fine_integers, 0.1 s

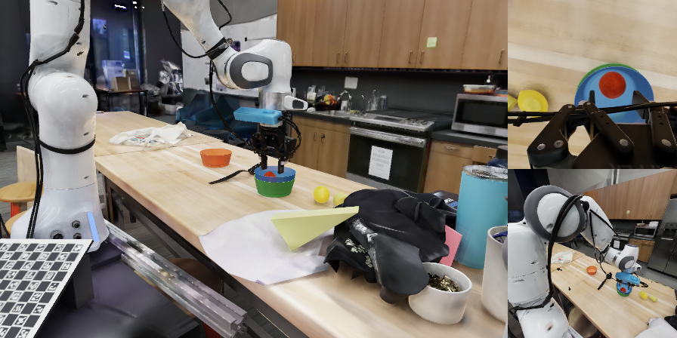R 455 -230 75, -1 0 -100, -2 100 0, 57. Camera -303 -841 344, 72 64 -27, 67 -74 1
45497,-23044,7548,307,-31293,75,5705

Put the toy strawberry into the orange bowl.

45575,-22849,5731,506,-31405,-71,5620
